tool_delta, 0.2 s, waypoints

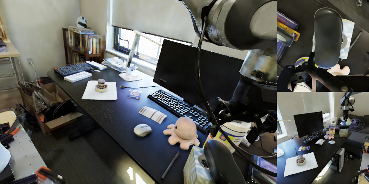R 276 241 271, 3 100 0, -99 3 15, 88. Camera 491, 6 45 89, 99 -13 0

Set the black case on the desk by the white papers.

R502491507496501499501
